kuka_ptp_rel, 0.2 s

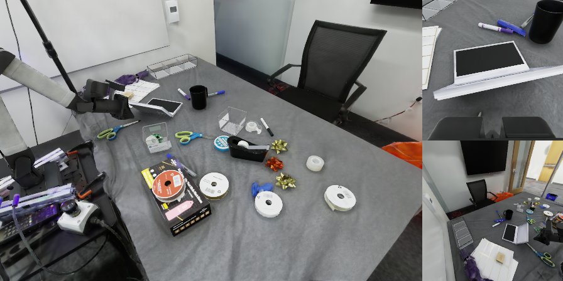R joints 17 101 41 27 -3 -2, 403 134 66, 78 30 -55, 36 -93 -1, 0. Camera 273 -728 608, 40 62 -67, 81 -58 -5

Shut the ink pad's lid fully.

PTP_REL {A1 -0.83, A2 2.67, A3 3.70, A4 -1.01, A5 -0.32, A6 -0.22}
